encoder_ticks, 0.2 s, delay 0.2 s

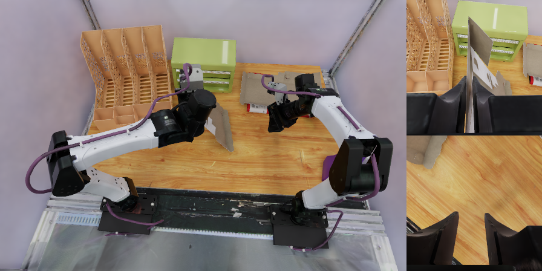R joints 7 87 66 -49 -26 -28, 302 -211 135, 26 48 -84, 67 -72 -20, 38. L joints -60 75 64 -12 -67 -21, 299 97 312, 98 15 -15, 16 -99 2, 6. Camera -197 22 895, 50 3 -87, 7 -100 0
2123,3035,2804,1494,1747,1730,38,1370,2898,2779,1914,1287,1804,6

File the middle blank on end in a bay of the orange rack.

2096,3069,2852,1483,1791,1839,38,1413,2929,2943,1816,1334,1854,0
